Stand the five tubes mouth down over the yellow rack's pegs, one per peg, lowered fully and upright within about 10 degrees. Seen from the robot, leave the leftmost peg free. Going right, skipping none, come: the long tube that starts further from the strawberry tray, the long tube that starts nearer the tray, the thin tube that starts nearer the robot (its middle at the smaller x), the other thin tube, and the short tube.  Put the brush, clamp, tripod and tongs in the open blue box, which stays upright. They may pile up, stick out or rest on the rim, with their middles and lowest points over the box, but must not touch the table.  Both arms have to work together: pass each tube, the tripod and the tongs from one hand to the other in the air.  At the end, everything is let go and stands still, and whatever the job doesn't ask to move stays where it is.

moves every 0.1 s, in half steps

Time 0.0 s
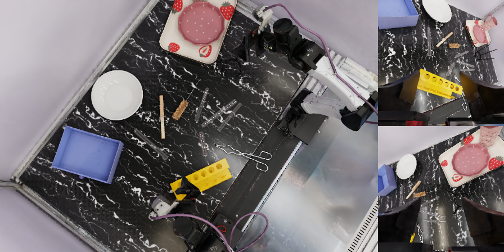C579 R540803382422545543560536571087 L485816261451540577560451563087

L495510528495508503485
L489518556490514507485
L483526579487520509489
L474526590487520513484
L467516590489518520484
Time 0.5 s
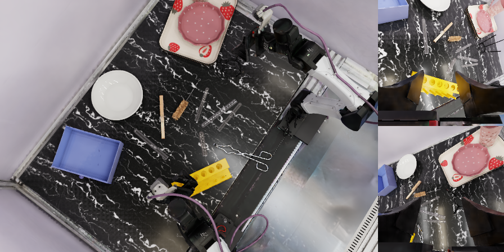C579 R540803382422545543560536571087 L486823270460549578565455561068

L467504590494520523488
L467496595496522527484
L465484598500522529485
L464474604503524529489
L463462610509524530500
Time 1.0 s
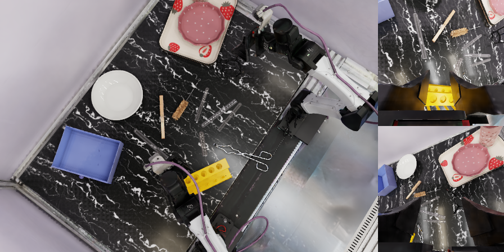C579 R540803382422545543560536571087 L483835286470560575575467557042

L463464610509526530500
L466472607507526529500
L469476608505528528500
L470478610506528527500
L472478611505530525500
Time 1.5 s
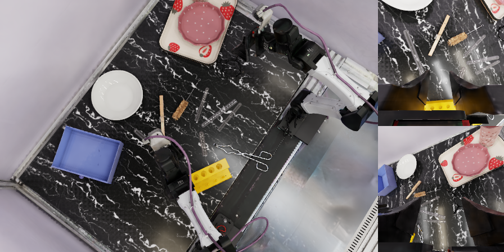C579 R540803382422545543560536571087 L478841303476562575585476547042

L473482610505530525500
L478486609504532524500
L482488609506534523500
L484494608505534521500
L484498608505536521500
